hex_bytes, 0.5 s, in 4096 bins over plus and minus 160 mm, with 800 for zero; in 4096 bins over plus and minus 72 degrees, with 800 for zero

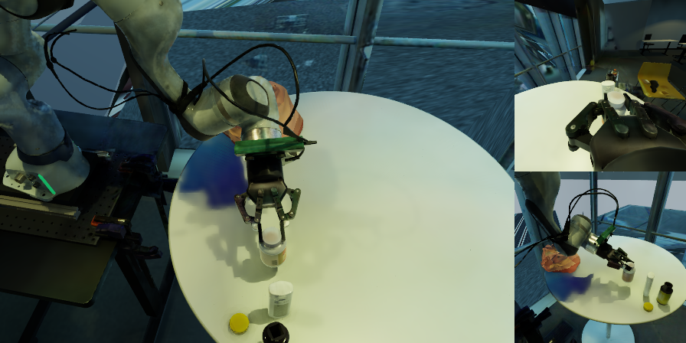R 32 718 425, 10 35 -93, -100 6 -8, 40. Camera 862, 0 77 64, 100 0 0

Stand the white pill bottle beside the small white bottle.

68F8048AE8087FE800FFF
